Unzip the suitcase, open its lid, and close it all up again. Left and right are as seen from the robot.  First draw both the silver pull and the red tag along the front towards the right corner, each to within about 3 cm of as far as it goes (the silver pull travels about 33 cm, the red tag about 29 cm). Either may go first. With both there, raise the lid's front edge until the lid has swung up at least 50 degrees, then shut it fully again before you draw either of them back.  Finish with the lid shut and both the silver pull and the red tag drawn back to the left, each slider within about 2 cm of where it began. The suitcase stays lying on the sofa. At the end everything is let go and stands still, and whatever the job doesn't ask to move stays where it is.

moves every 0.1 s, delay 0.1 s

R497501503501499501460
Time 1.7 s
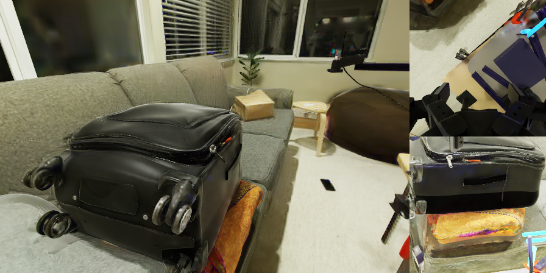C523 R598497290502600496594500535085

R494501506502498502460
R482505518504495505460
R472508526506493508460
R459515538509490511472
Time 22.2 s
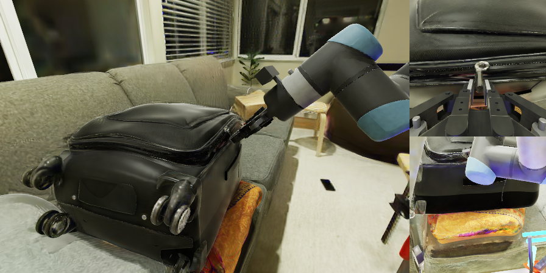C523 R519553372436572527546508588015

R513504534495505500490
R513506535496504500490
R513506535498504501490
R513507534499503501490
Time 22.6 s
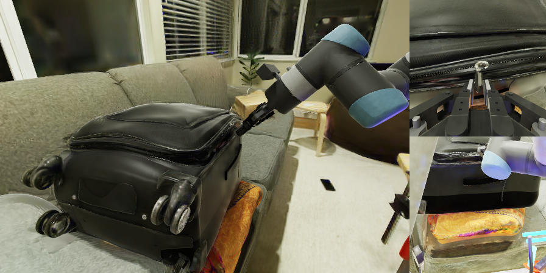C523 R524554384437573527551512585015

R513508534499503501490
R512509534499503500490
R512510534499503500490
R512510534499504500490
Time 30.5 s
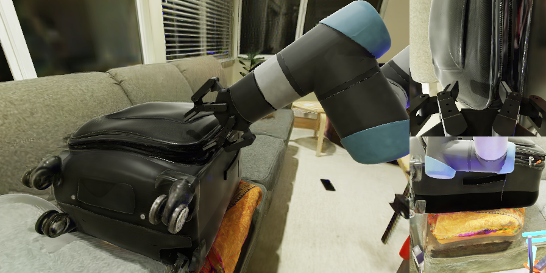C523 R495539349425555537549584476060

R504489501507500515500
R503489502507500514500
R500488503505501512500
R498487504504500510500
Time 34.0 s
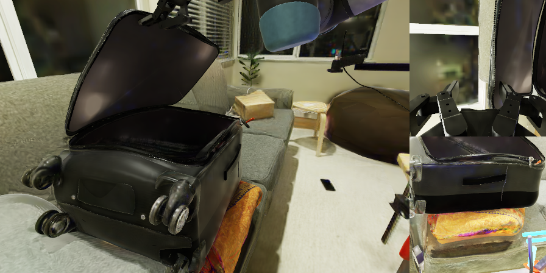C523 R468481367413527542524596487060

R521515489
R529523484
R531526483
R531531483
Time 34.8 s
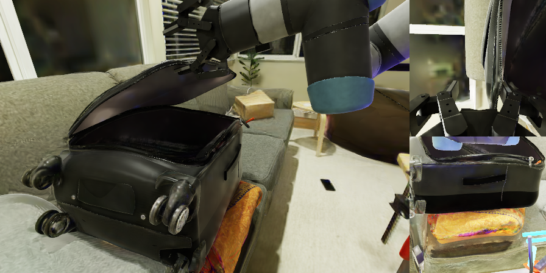C523 R486505356413527542524596487060

R518538489
R515541491
R513542491
R510542492499500498500
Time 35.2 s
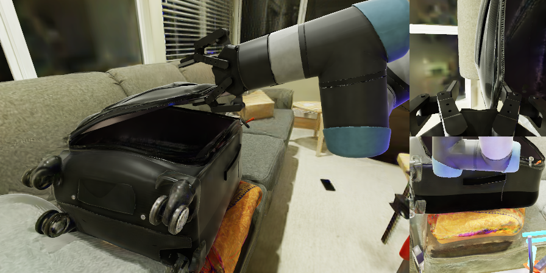C523 R492520352413527542524596487060

R509541493498500496500
R506535495498500494500
R504529495498500494500
R503522496497500492500
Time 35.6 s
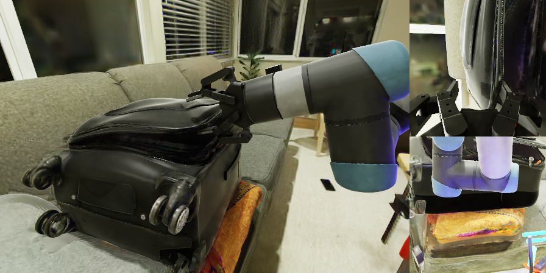C523 R495535350416535541531594484060

R504520496496500491500
R504516496495500490500
R503512496495500490500
R505504496496500491500
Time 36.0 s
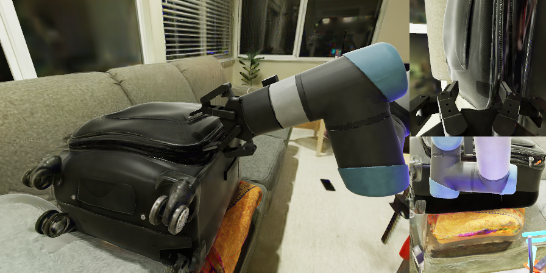C523 R496542348420547538541588478060

R508498495497500492500
R513492495499499495500
R516490495499499496500
R521491506504495495500
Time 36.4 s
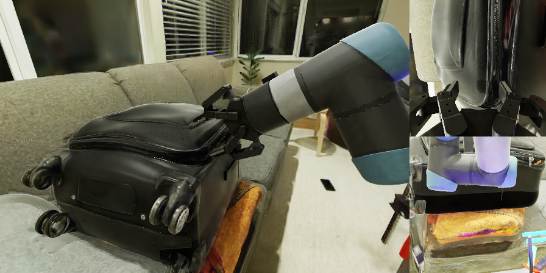C523 R501542347425555536550583476060

R524492517508492493500
R534494537516485489466
R542496548519482486466
R547499559523478483467
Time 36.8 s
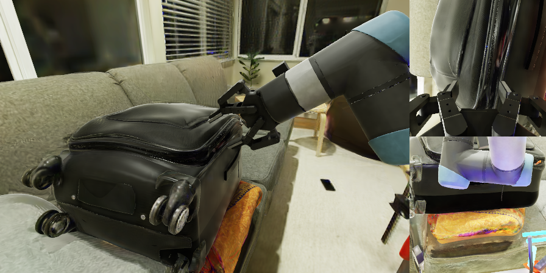C523 R512542357427559533562578497045

R546502562524477482481
R543506566525476482495
R540509568524476482500
R535514570524476482500
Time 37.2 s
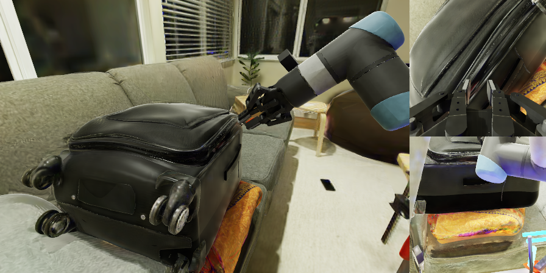C523 R528546380432567531573557538026

R532518571524476481500
R526521569523478483500
R523522565521480484500
R515518550516485488500
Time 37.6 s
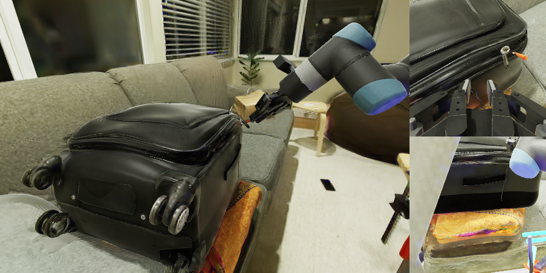C523 R539554407439572532565522573026

R511513536511489491500
R504505518505495496500
R502502508502498499500
R500499502
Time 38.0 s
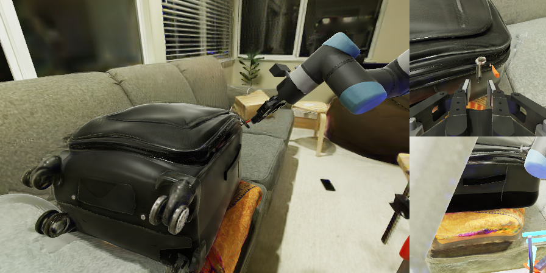C523 R540557414441574533561513578026

hold
R501499502
R501499502
hold
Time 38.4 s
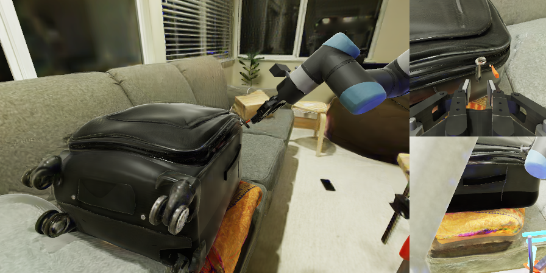C523 R540557414441573533561513578026

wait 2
R496503501
R493507502
R488513504500501500500
R485517505
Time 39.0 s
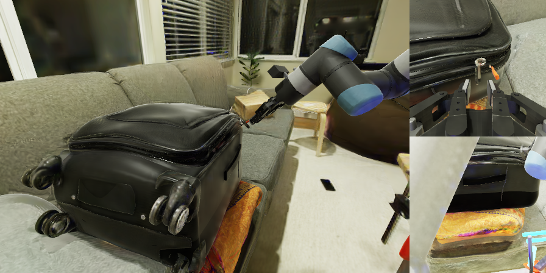C523 R539559415441573533561513578026

R486515505
R489511504
R494505502
R496502500
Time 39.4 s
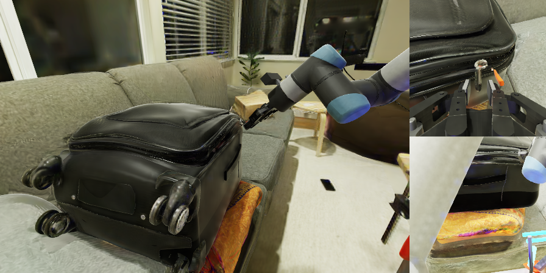C523 R535564417441573534561513578026

R498500499
R498499499
hold
hold
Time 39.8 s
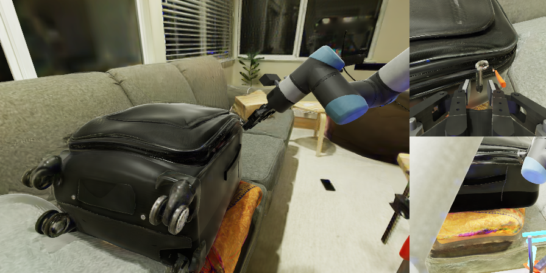C523 R534564416441573534561513578026

R500499500501500500474
R500499500501500500474
R500500500500500500475
R500501499499500500487
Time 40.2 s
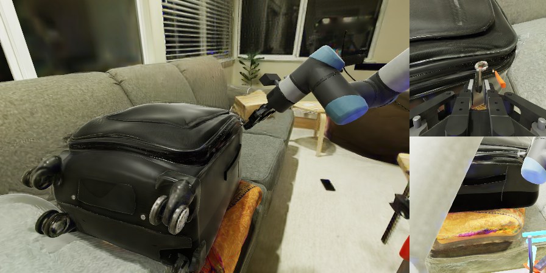C523 R534564417441573534561513578014

R500501499500500500487
R500500499500500500487
hold
hold
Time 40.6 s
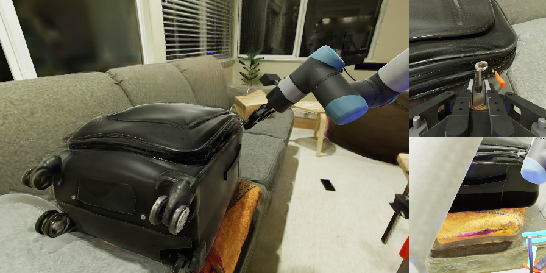C523 R534564417441573534561513578014

hold
R499500497
R499499495
R496496488499498500490
R494493481
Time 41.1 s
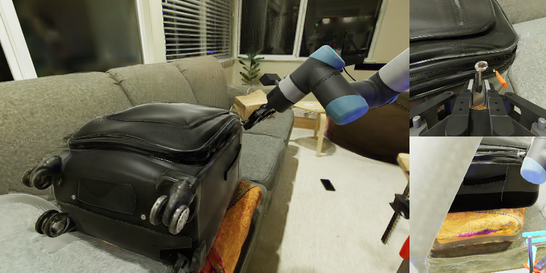C523 R534563415441573534561513578014

R491490473499496500490
R489488468499496501490
R488488466499495501490
R488489465500496500490
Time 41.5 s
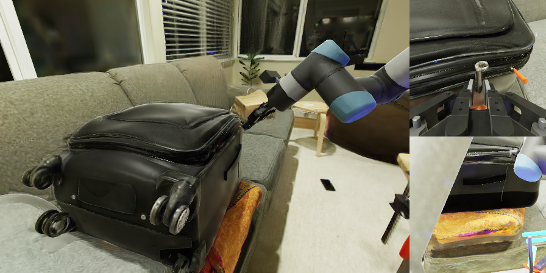C523 R531560406439573530557514581014

R488490465500496500490
R488490465500496500490
R487491465500496500490
R487492465501497499490
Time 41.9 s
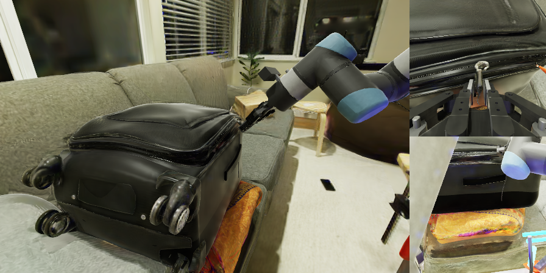C523 R526556392438573528553514583015

R487493465501497499490
R487494465501497500490
R487495465501497500490
R487495465502497500490
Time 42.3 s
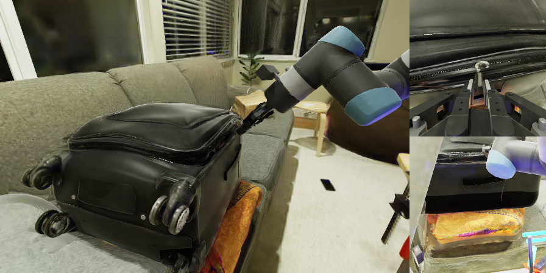C523 R522554382437573527551512585015

R487496465502497499490
R487497465502497499490
R487498465502497499490
R486498465502497499490
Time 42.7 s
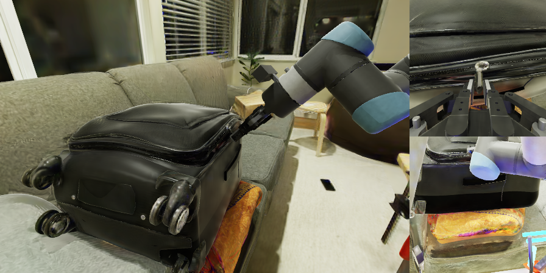C523 R517553368437573527548509587015

R486499465502497499490
R487500465502497499490
R487501465502497499490
R487501466502498499490
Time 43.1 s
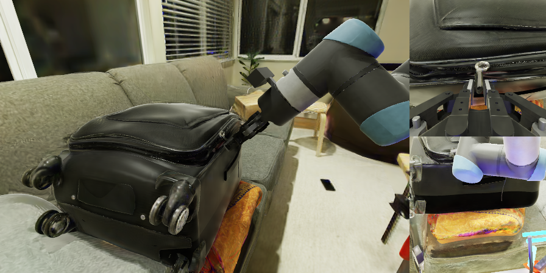C523 R513554358437573526545507589015

R487502468502498499490
R488502470
R491502478502498500490
R494501484
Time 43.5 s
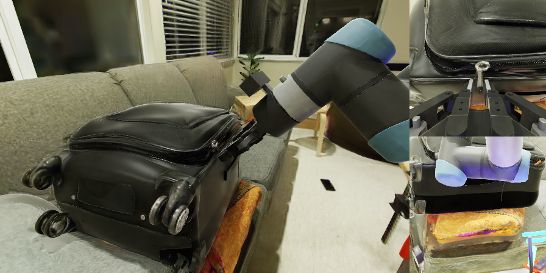C523 R508555347437573526543504590015

R498500492
R499500496
hold
hold
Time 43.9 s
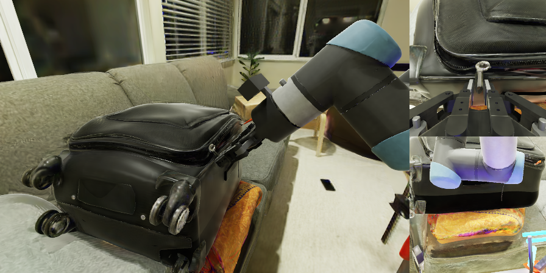C523 R508555346437573527542504590015

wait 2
R500499500500500500514
R500499500500500500514
R503496498500500500514
R506492497500500500508
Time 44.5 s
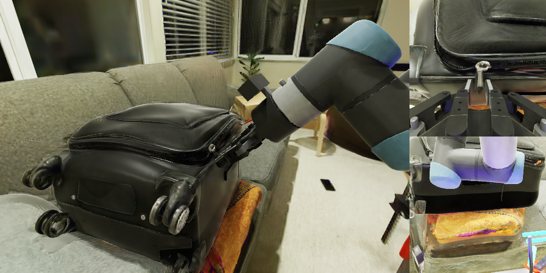C523 R508555345437573526542504590028

R512485496
R516481497
R522481507501501500500
R525484518502502501500
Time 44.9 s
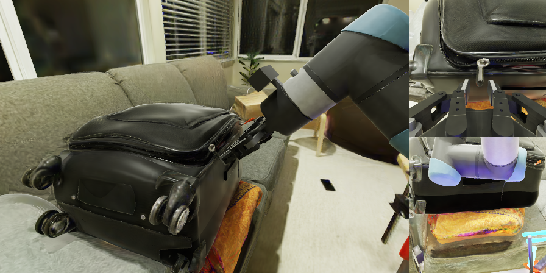C523 R514549345437573527543503590028

R533488538503504502500
R538489551503506502500
R541492565504507502500
R540494569504507503500
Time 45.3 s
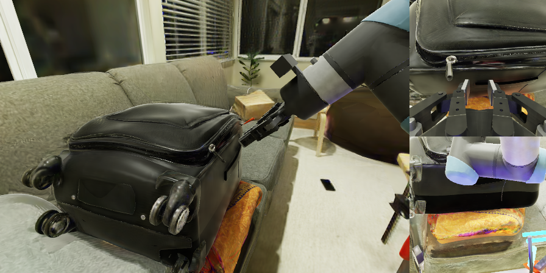C523 R525546360438571533548501588028

R537499574505507503500
R534502574504507503500
R529507577504507502500
R527511578504507503500
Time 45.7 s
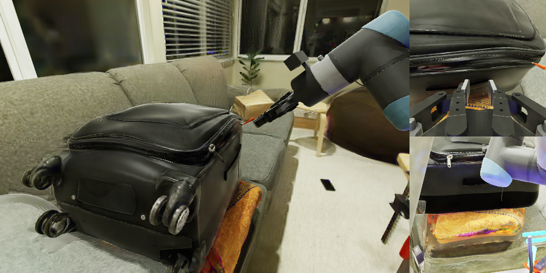C523 R538546387438566542555498583028

R521514575504506502500
R518516570504506502500
R512513553503504501500
R509512539502504501500
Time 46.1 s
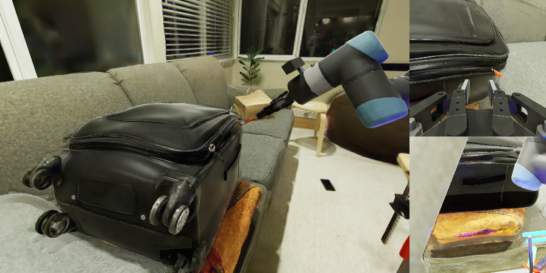C523 R544552413440562550561496579028

R504506519
R503504510
R502501503
R502501502
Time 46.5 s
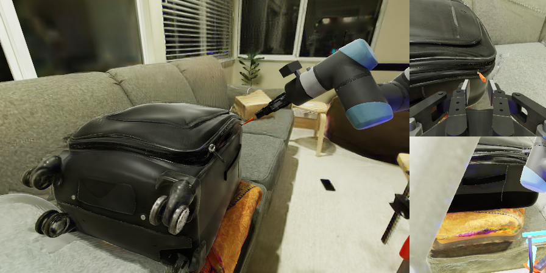C523 R545552416440562551562495578028

R502501502
R502501502
R501501502
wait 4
R497504504499498501500
R494508508498497502500
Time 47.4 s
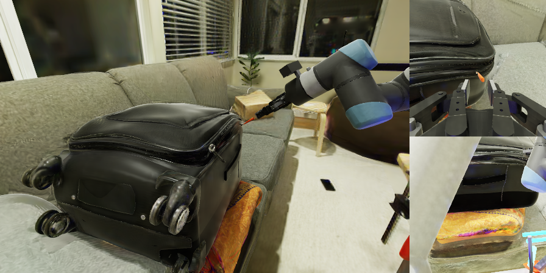C523 R545553417440562551562496578028

R488514513498497502500
R484518515498497502500
R484517513
R486513509
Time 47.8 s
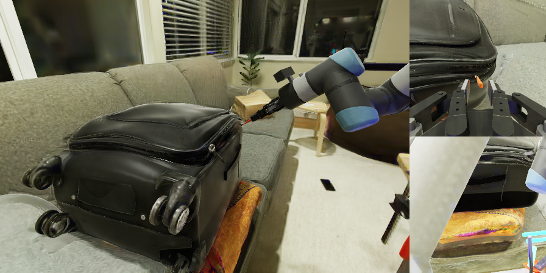C523 R539559422437561547559499581028

R491506502
R493503498
R496500495
R496500495
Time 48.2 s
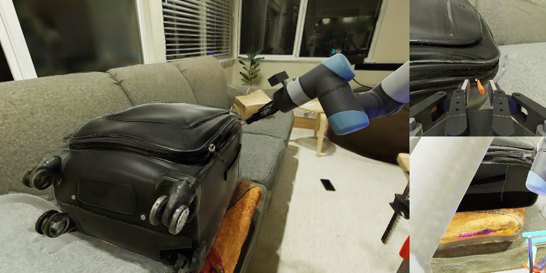C523 R538560423437562547559500581028

R497500496
R497499497
R498499498
R498499498
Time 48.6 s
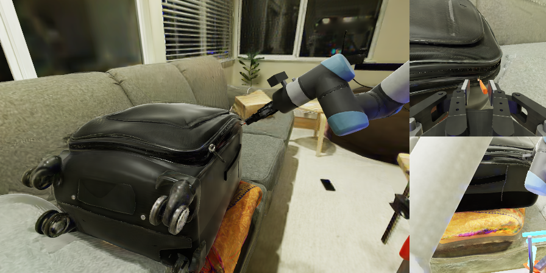C523 R537560422437562547559500581028

hold
hold
hold
R500499500500500500472
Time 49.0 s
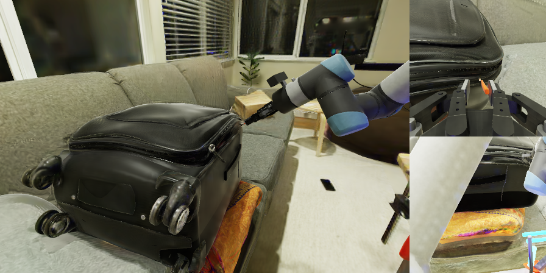C523 R537561422437562547559500581028

R500499500500500500472
R500499500500500500472
R500499500500500500487
R500499500500500500494
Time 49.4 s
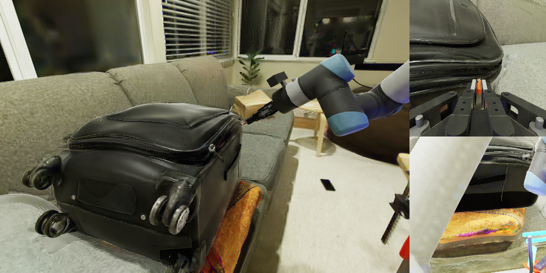C523 R537561422437562547559500581007

R500499500500500500493
R499499498500500500493
R498499496
R496498488
R494496482499499500493
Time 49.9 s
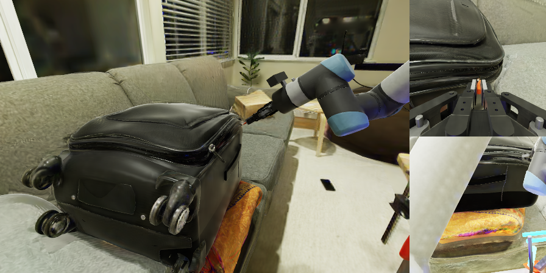C523 R536560420437562547559500581007

R491494474498497501493
R490494471497495502493
R490493468497494503493
R490493469496493503493
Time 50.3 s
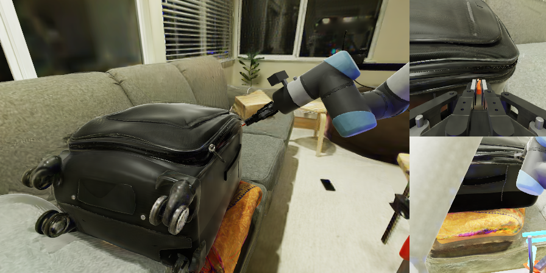C523 R533558410433562542555503583007

R490493469496494503494
R489493469496494503494
R489493468497495502494
R489493468498496502494
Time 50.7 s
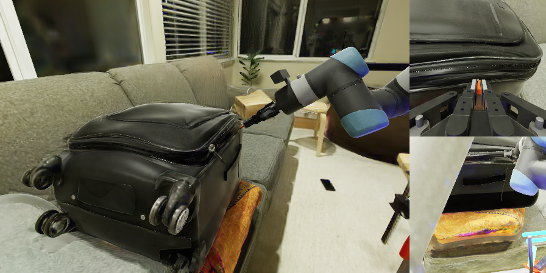C523 R530556399429561534549509587007

R488493467
R488493467
R488492466
R488492466
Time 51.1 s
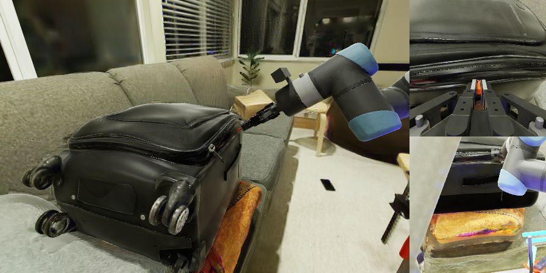C523 R526553388427561532548510587007

R488492466
R488492468
R488492468
R488492467
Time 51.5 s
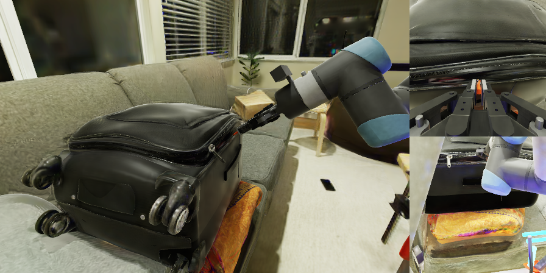C523 R522551376428561532548510587007

R488492467
R489492467
R489492469
R490492470
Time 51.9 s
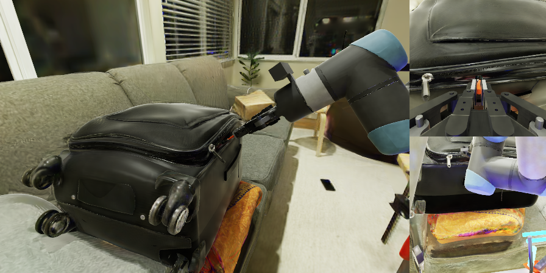C523 R518548364428561532547510587007

R492494478
R494495485
R497497494
R499498497
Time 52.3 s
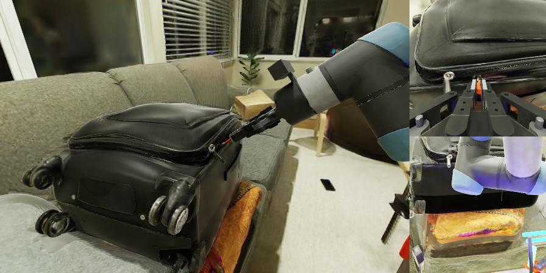C523 R516547357428561532548510587007

hold
hold
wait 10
R500499500500500500522
R500499500500500500522
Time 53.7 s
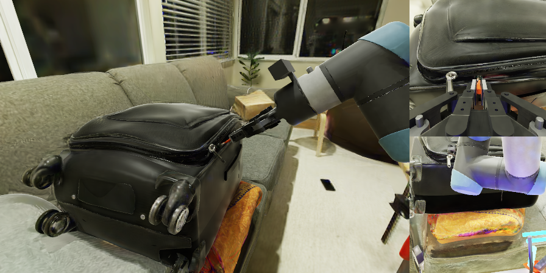C523 R516547357427561532547510587007

R502497499500500500522
R505496498500500500512
R513491494
R520487492
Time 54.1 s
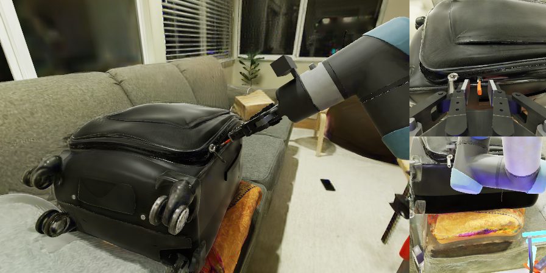C523 R517544356427560533547510588028

R526480489
R529478487
R530476486
R530476486
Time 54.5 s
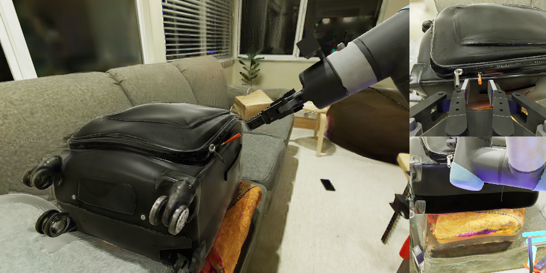C523 R527535351427560533547510588028

R524480489499500499532
R519486491499500499532
R510496496499500499532
R505501499499500499520
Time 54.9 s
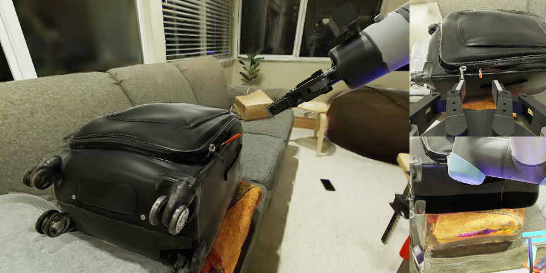C523 R534527348427560533547509588052

R502505501498500499508
R501505500
R501504501
R501504501
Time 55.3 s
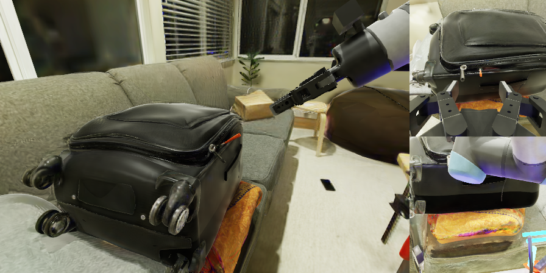C523 R534528348427560532547510588060

R501504501
R500503500
R500502500
hold
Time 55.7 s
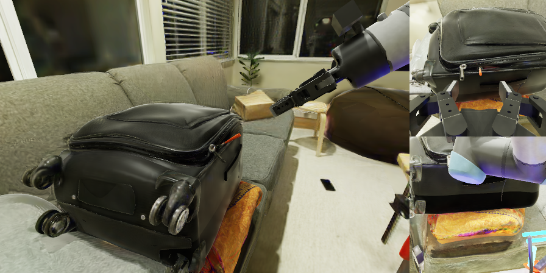C523 R534528348427561532547510588060

hold
hold
hold
hold
